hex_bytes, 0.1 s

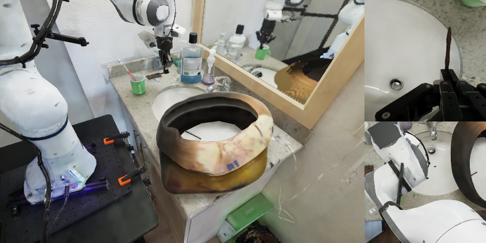R -66 435 812, 1 100 -2, -42 2 91, 5. Camera 565, 2 69 72, 100 -3 0

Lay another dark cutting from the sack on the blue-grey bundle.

80686C8218028017EEFFE
